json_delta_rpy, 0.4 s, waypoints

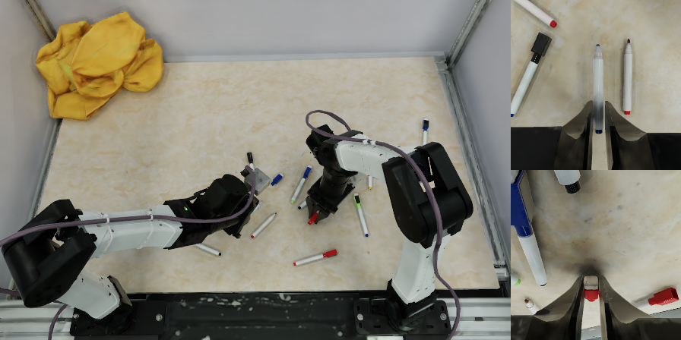R 239 -142 15, -8 5 -100, -68 -73 2, 13. L 223 30 54, 51 -48 -72, -68 -73 1, 8. Camera -162 -22 975, 48 3 -87, 0 -100 -3

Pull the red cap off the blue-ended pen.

{"right": {"position": {"x": 0.3, "y": 0.9, "z": -0.1}, "rotation": {"roll": 0.3, "pitch": 0.0, "yaw": 0.1}, "grip": 0.30}, "left": {"position": {"x": 0.1, "y": -0.2, "z": 0.2}, "grip": 0.00}}
